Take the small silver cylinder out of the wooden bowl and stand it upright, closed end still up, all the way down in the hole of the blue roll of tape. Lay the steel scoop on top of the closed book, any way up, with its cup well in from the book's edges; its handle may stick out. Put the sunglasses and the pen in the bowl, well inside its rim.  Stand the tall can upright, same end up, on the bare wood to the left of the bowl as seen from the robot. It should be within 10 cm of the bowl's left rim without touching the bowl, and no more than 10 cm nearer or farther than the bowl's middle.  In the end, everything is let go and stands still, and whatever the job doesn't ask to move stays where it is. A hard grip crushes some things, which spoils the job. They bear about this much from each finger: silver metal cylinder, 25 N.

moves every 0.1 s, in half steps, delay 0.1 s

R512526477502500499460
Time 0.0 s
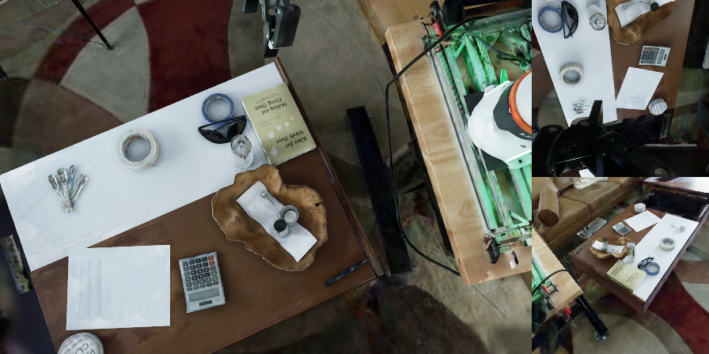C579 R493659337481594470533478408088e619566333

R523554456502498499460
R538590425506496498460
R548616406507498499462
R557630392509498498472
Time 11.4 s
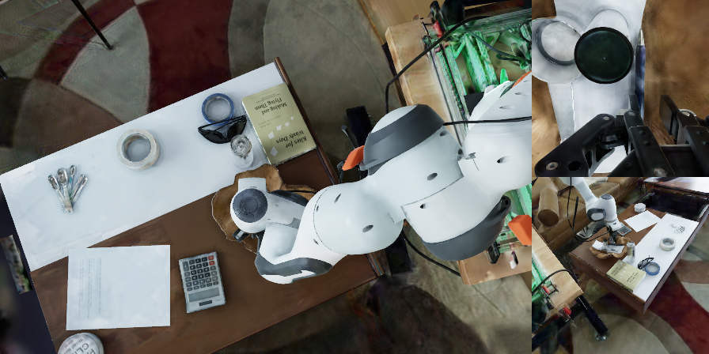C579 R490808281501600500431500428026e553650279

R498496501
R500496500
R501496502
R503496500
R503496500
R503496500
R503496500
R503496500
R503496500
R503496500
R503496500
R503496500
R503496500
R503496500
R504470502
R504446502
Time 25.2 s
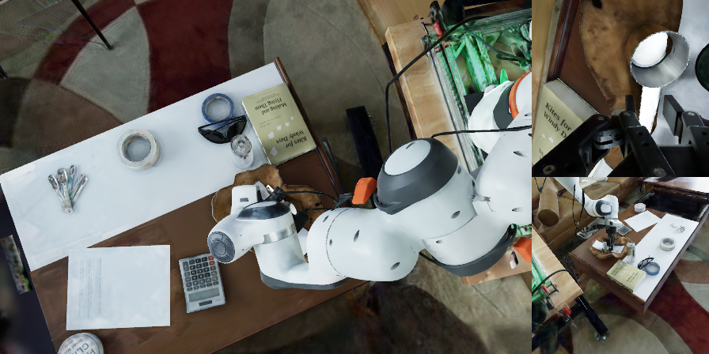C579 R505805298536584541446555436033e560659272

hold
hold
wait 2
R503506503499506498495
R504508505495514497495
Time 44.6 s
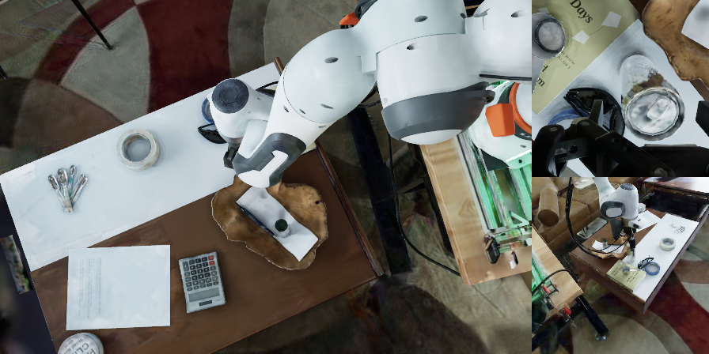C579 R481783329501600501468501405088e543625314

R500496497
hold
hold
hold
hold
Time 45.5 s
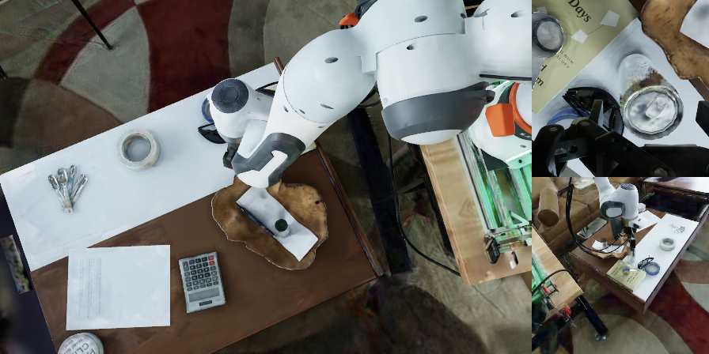C579 R480783328501600500467501406087e543625314

R503496500500500500467
R503496500500500500477
R503496500500500500486
hold
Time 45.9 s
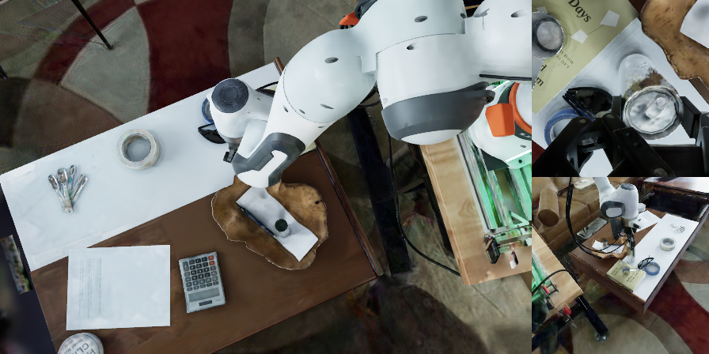C579 R480783328500600500467500406055e543625314

hold
hold
hold
hold
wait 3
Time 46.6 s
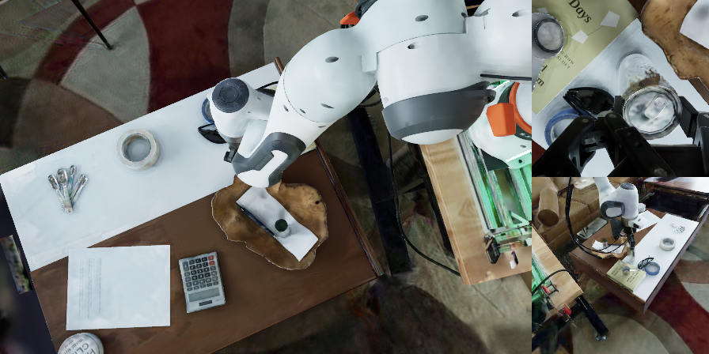C579 R481783328501600500467500406053e543624314

R500478500
R499458498
R499440498
R500428500
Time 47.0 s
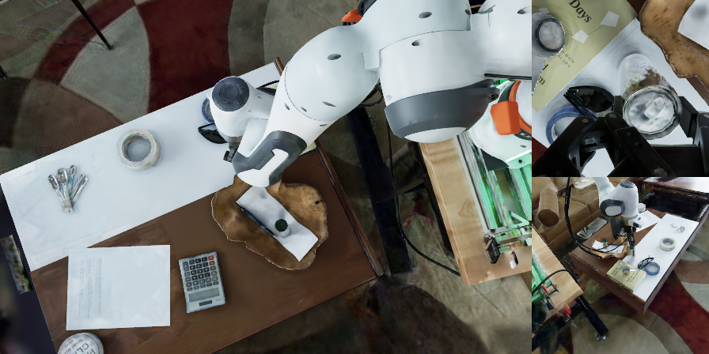C579 R480780328500600500467500406053e544622314

R507444502
R511464504
R514484504500500494500
R511498504500500494500
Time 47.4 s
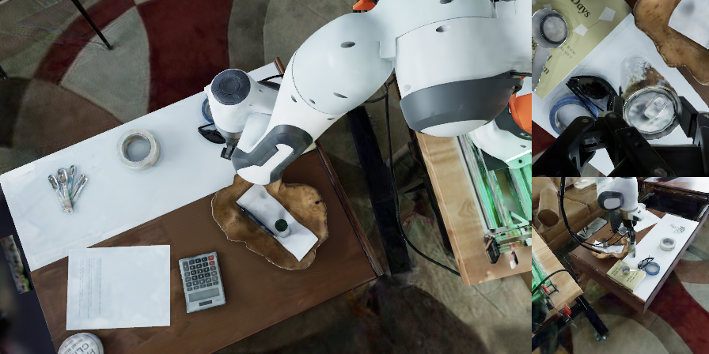C579 R479772328498600500467499406053e546616314

R510502505500498494500
R504502505
hold
hold
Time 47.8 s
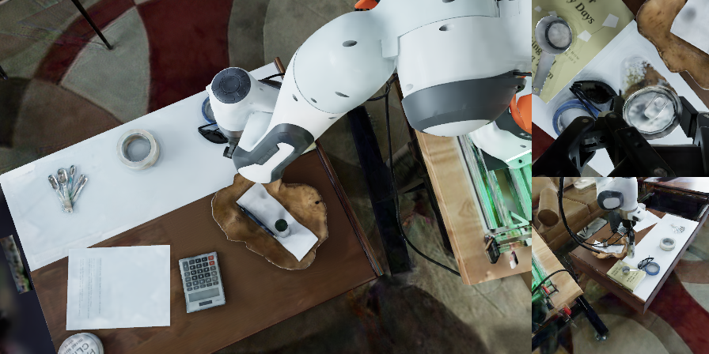C579 R481772328500600500467500406053e547615314

R494500500
R493500498
R493500498
R494500500
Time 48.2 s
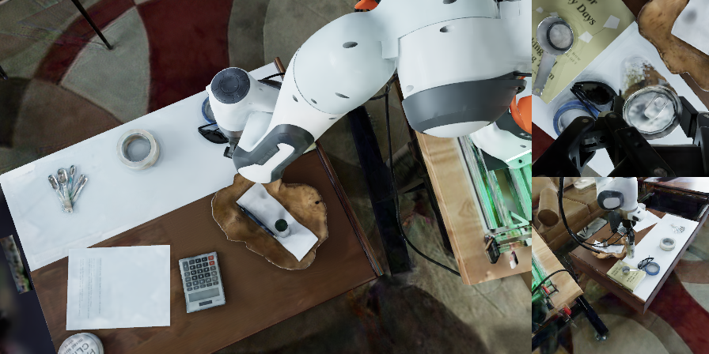C579 R481772328500600500468500405053e547615313

R496500501
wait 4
R499472493
R498442486
R496406453500498500500
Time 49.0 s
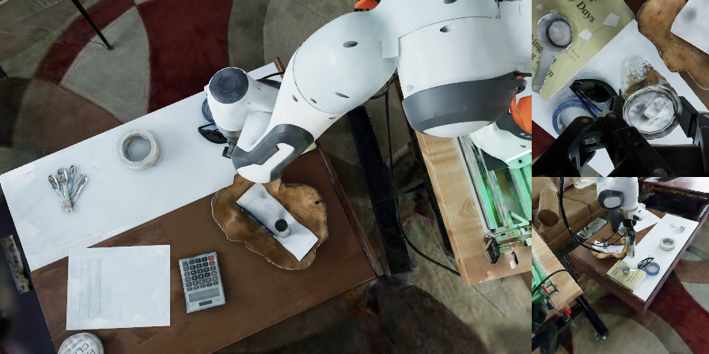C579 R480771328500600500468500405053e547614313

R497380420500496500500
R507380380502496499500
R516392354502494499500
R530418339502494499500
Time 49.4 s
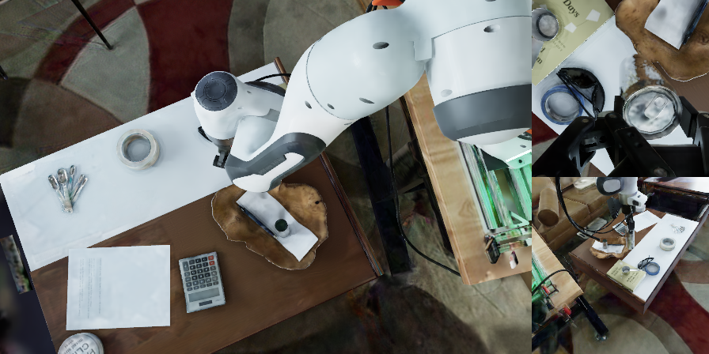C579 R476757317500600500472500404053e552606308

R537438338502494499500
R545458344503494500500
R549468349503494500500
R557478352503492500500
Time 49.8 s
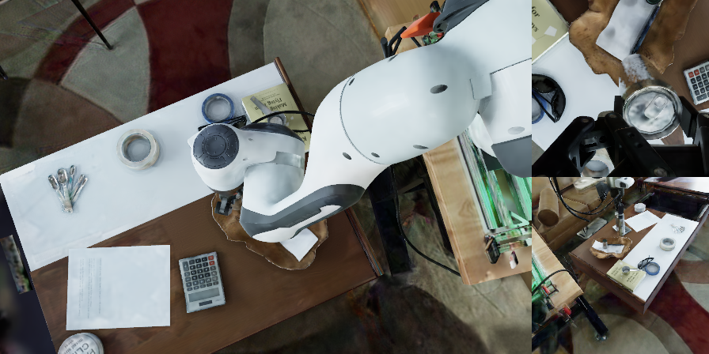C579 R479747291501600499478500403053e561600297

R566482353503492500500
R575492358501492502500
R582500360500492500500
R592516365500494500500
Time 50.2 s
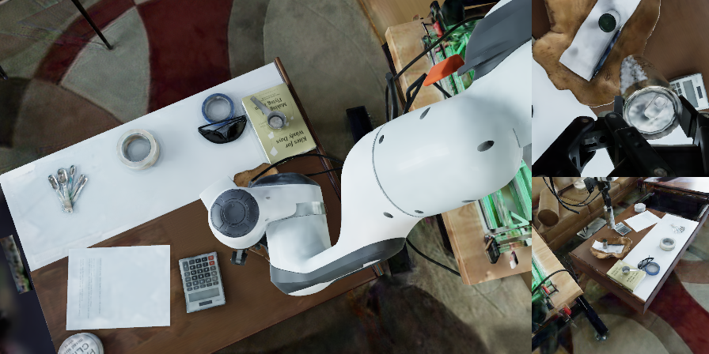C579 R488746267501600500484500401053e567598288

R596530369501494502500
R596558382500494503500
R591582392501494504500
R574614414500496506500
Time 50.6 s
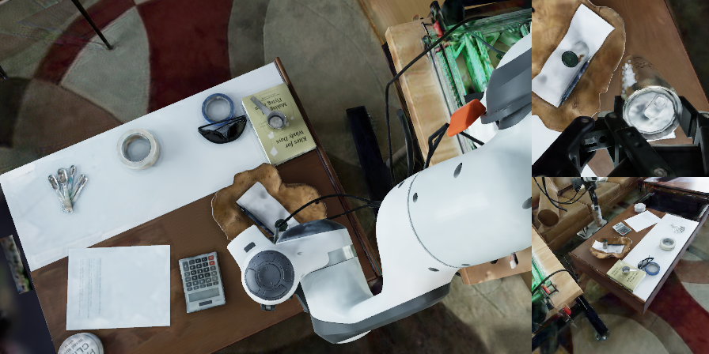C579 R502749246503600500490501401053e572600280

R559634433500496506500
R534640454500498506500
R515638466498500507500
R499620474497504505500
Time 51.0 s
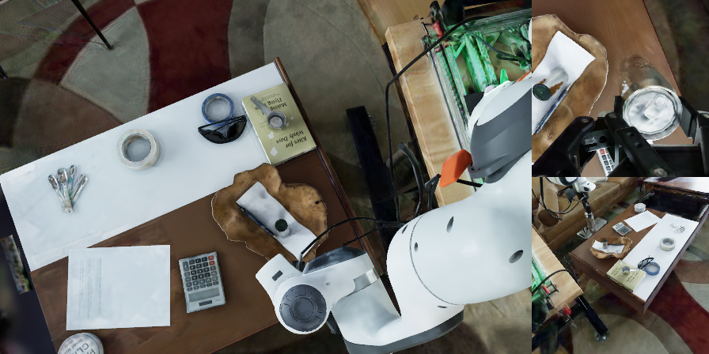C579 R514765238503600502495502400053e572608272

R492604478495504507500
R487580479494506505500
R486560481494506505500
R487544482493508504500
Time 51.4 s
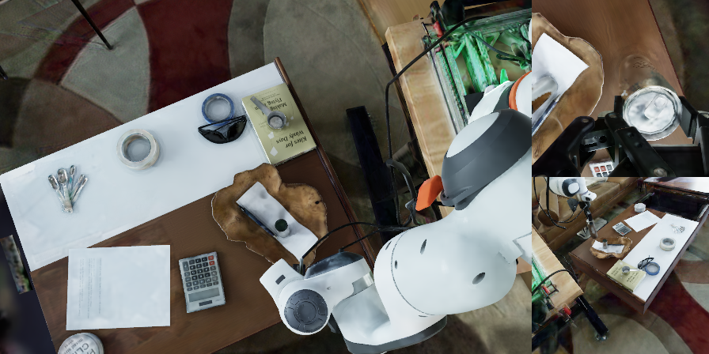C579 R515778237502600503496503400053e569619268

R488532484493508504500
R493524485493506504500
R494520487495506504500
R497516487495506504500
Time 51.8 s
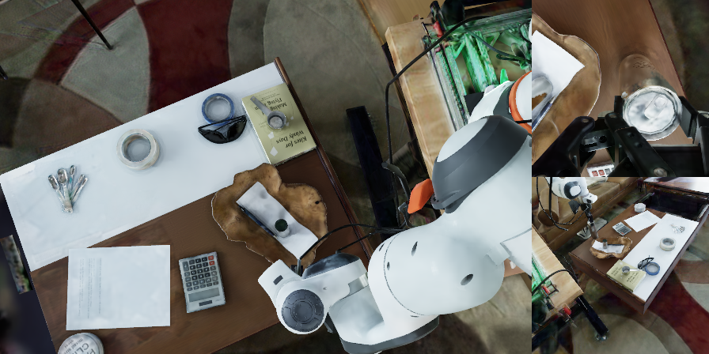C579 R514781236502600503495503400053e568622268

R497516487495506504500
R498516489495506504500
R498516489495506504500
R499514490495506504500
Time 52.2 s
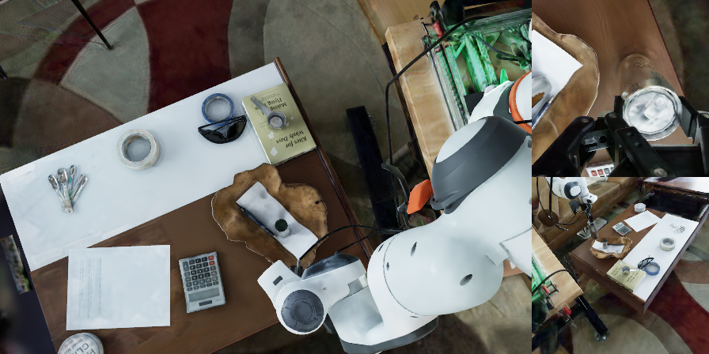C579 R513781235502600502495502400053e568622268

R499512493
R497506497
hold
hold
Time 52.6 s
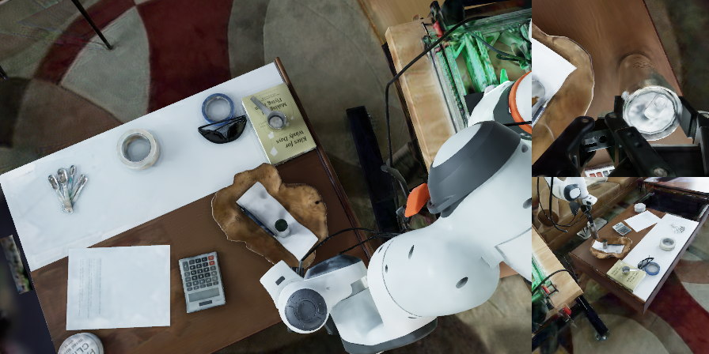C579 R513783234500600501493501400053e568624267

R498496501
hold
R503498500
R503498500
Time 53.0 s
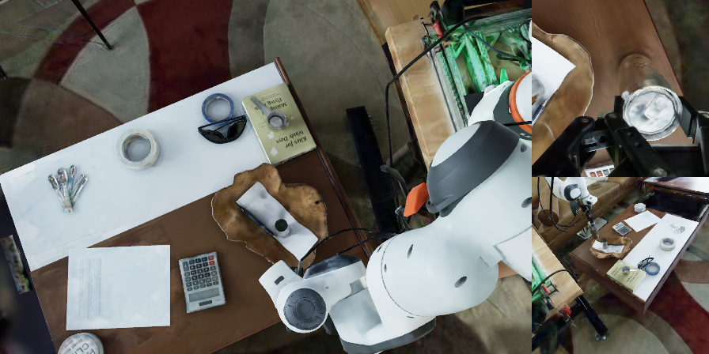C579 R513783234500600500492500400053e568624267

R503496500
R503496500
R501496502
R501496502
R501496502502498499527
R501496502500498500527
R501496502502498499525
R501496502502498499516
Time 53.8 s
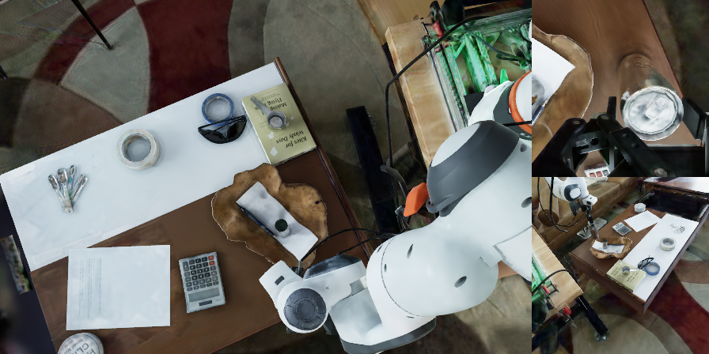C579 R513783234500600500492500400068e568624267

R501496502502498499507
R501496502
R503498503
R503498503
R503498503
R503498503
R503498503
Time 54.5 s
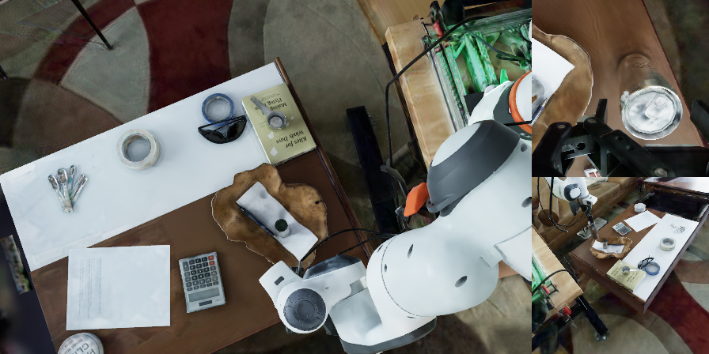C579 R513783234500600500492500400080e568624267

hold
R500474506
R498448507
R484428543500498500482
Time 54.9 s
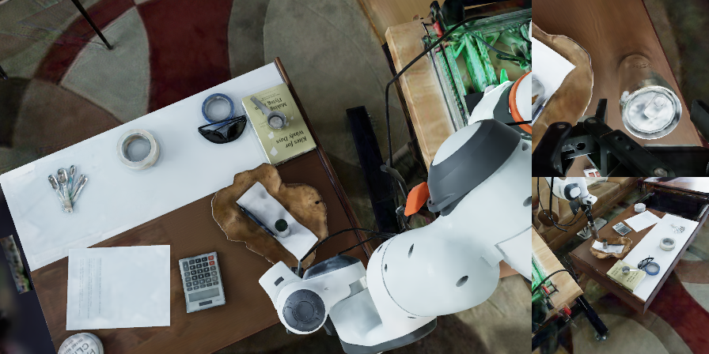C579 R513782234501600501493501400080e568623268

R475416578500496500482
R460430622500494500484
R449450655499492498494
R444474673499490498500
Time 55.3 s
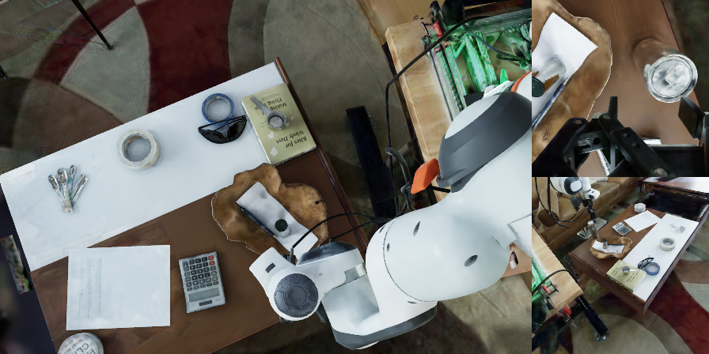C579 R507772244500600501495501400061e566615273

R441490676499488498500
R442504665497484500500
R440510653496484501500
R437516647495482504500
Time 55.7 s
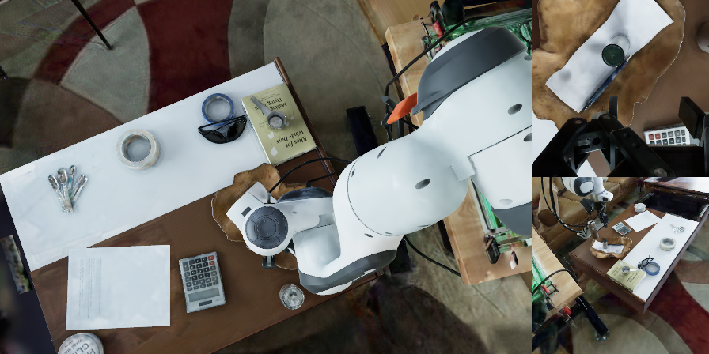C579 R498770272502600503502503400061e558611287

R433522646494482505500
R430528645494482505500
R425536645495482507500
R418546646495482507500
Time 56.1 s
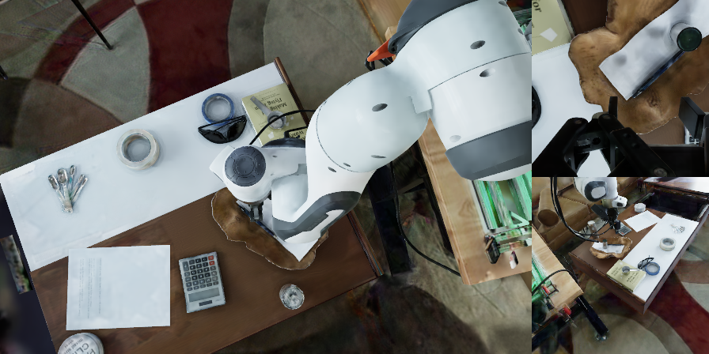C579 R490771297503600502511502401061e551612302

R413554644497482505500
R412562643497484505500
R412568643495484504500
R414574636495486504500
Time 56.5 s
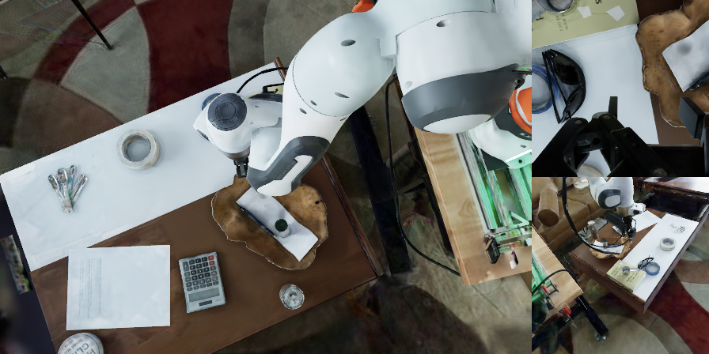C579 R480774322502600502520502402061e546617316

R416580632495488504500e466610583
R424588611495490504500e471618567
R431592592497492503500
R445594553497496503500
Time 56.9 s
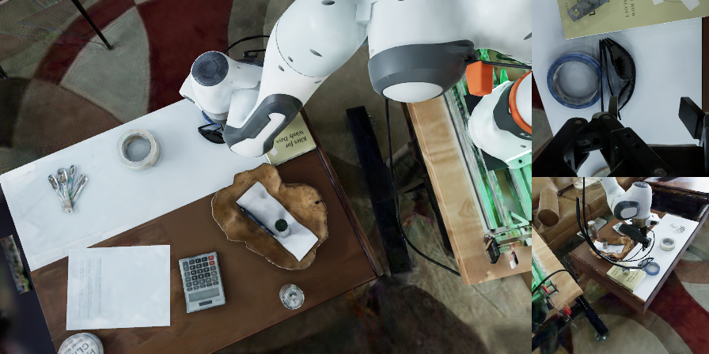C579 R471781343502600502526501403061e542627328

R457592527
R466574506
R473554497
R478536496
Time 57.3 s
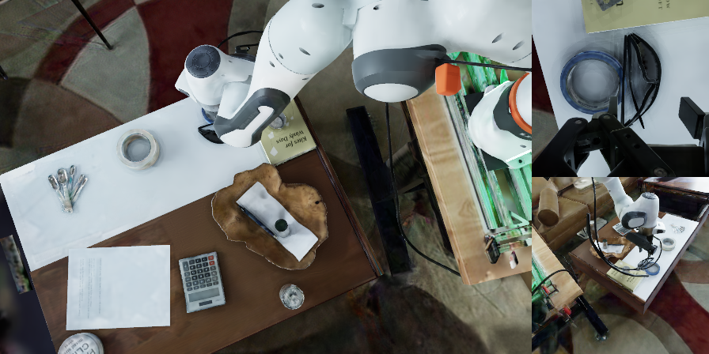C579 R468790349502600502528501404061e540637332

R482524494
R485520495
R488518495
R490518495
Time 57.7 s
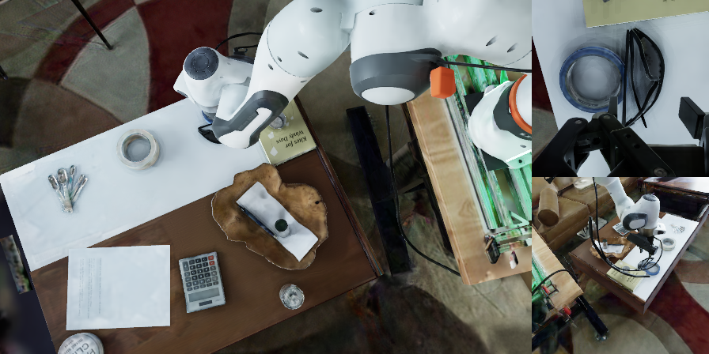C579 R466792349502600502528501404061e540640332

R493516495
R495510497
R496504498
hold
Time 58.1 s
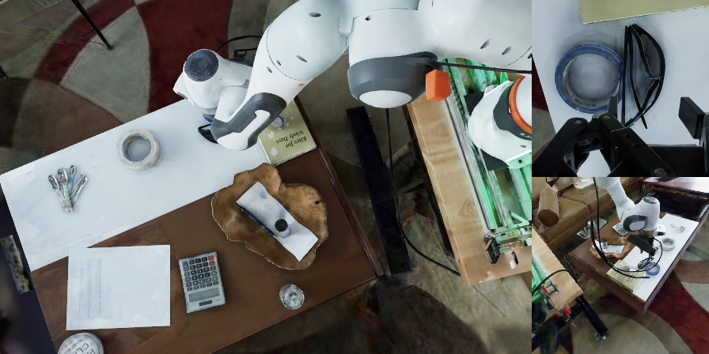C579 R465794349501600501527500404061e540643332

hold
R500496500
R503496500
R503496500
R503496500
R503496500
R503496500
R503496500
R503520503497500500500
R502542506
R504566507494500500500
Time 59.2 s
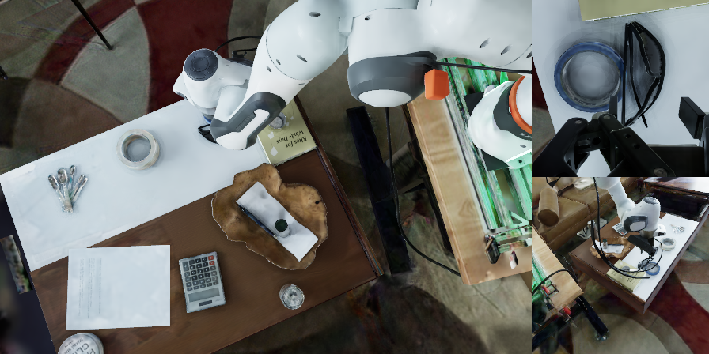C579 R465795349501600500527499404061e540644333

R499584508494500500500
R495582507
R490574506
R487556503
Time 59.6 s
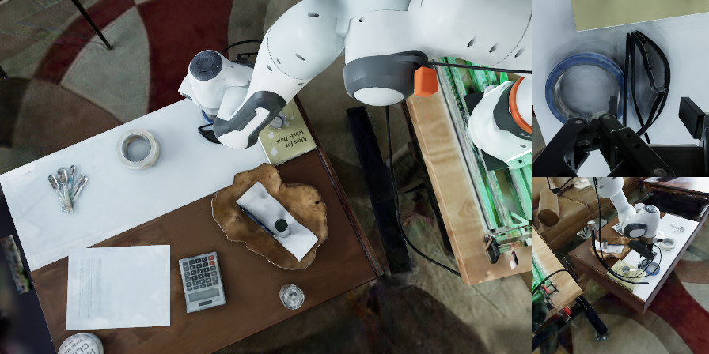C579 R467803350502600497527497404061e540650335

R484542500
R486530499
R489522499
R492518499
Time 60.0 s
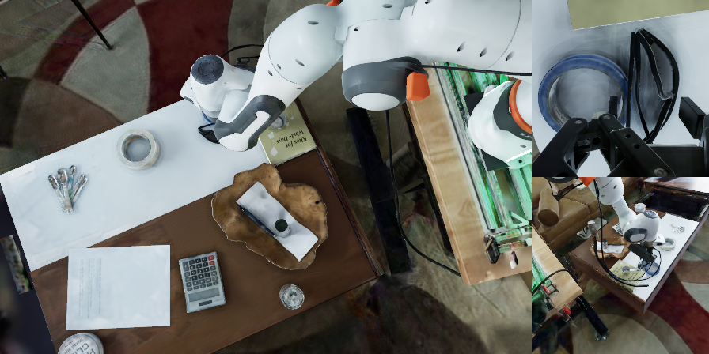C579 R466808350501600497527497404061e540656336

R494514500
R496514501
R497512500
R497512500
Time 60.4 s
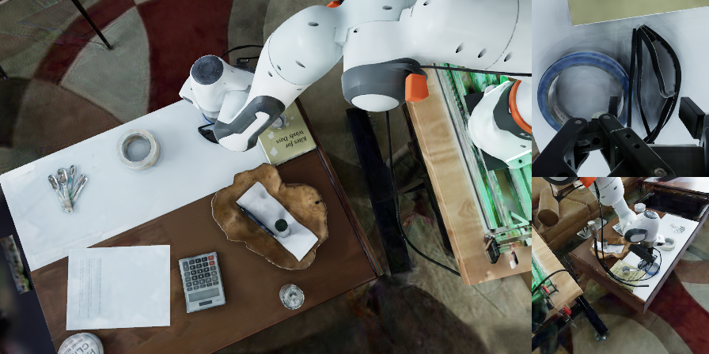C579 R466809350500600497527497404061e540657336

R500512500
R500508500
R498504501
hold
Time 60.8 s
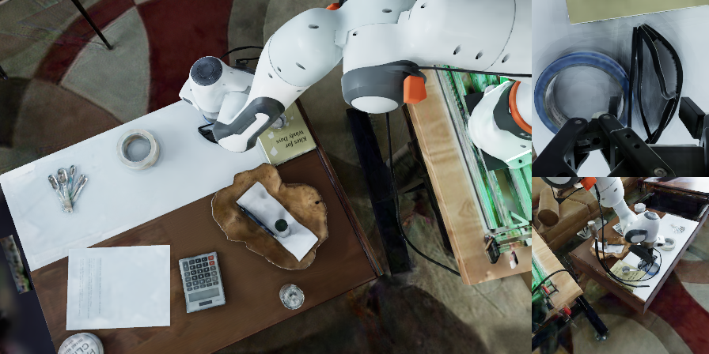C579 R466810350501600497527497404061e541659336

hold
hold
R503498503
R504498502
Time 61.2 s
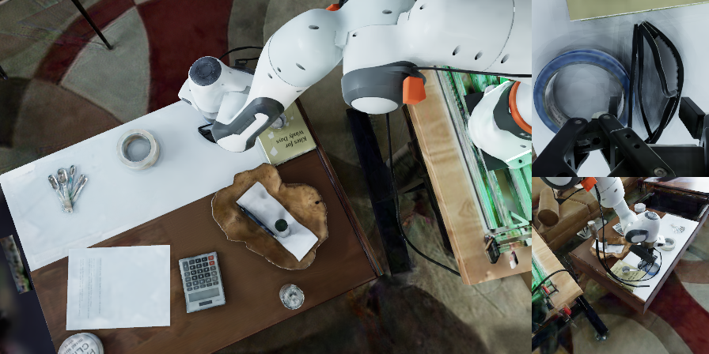C579 R465810350501600497527496404061e541659336

R504498502
R504498502
R504498502
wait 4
R504498499500500500460
R502498499500500500460
R502498499500500500460
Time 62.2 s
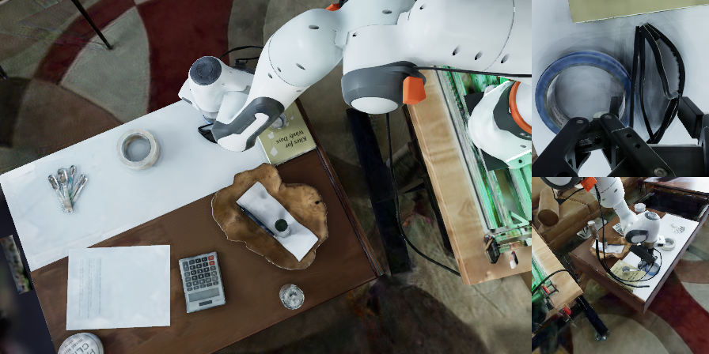C579 R465810350501600497527497404055e541659336

R500498500500500500460
R502498496500500500460
R502500493499500498469
R502500493499500498469
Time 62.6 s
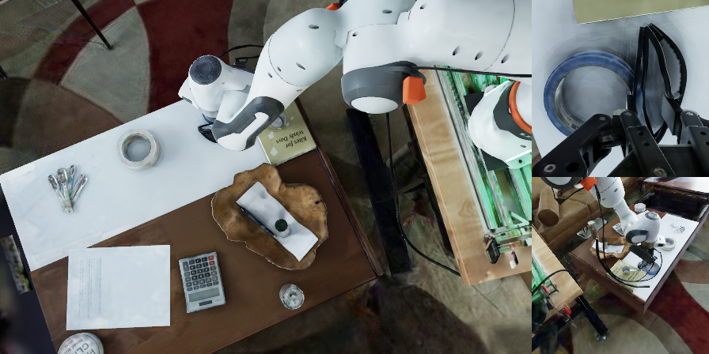C579 R465810351501600497527497404031e541659336

R502500493499500498469
R502500493
R503500495
R503500495
R502500496
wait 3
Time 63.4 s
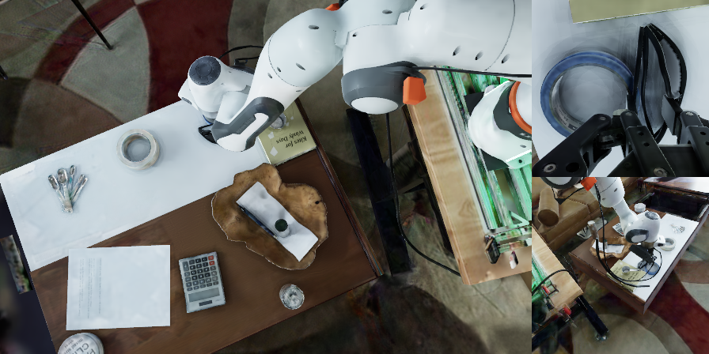C579 R465810350502600497527496404031e541659336

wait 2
R500482500
R502464499
R500446497
R498432501
R497440505
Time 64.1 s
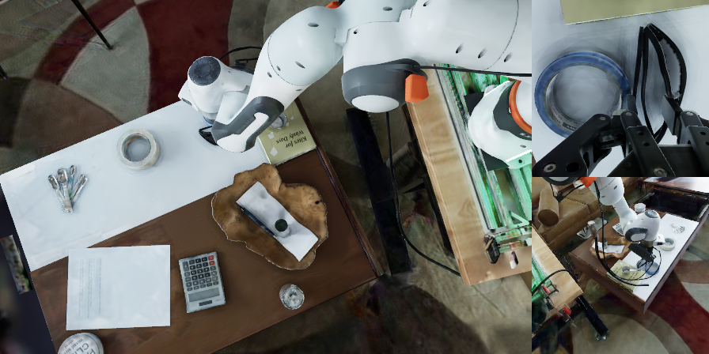C579 R466808348502600496527495404031e540656335

R499456508
R501474510
R499486511
R496490511
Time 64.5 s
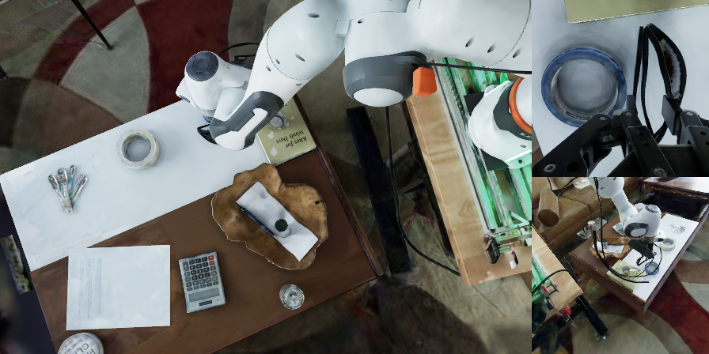C579 R466802348503600495527495404031e540650335

R494492511
R492492512
R494494511
R495498507
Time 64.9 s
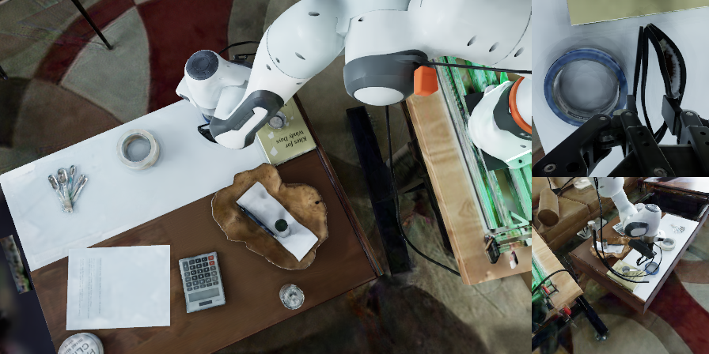C579 R466801348503600496527495404031e540649335

R497500503
hold
hold
hold
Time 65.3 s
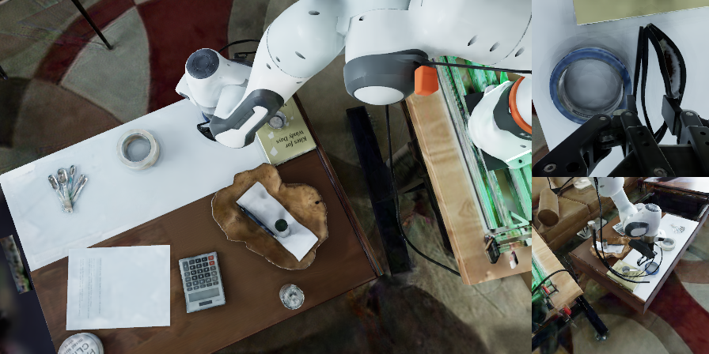C579 R466801349502600496527496404030e540649335

hold
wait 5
R510480484501508502490
R519458467501516504490
R548446427501534507490
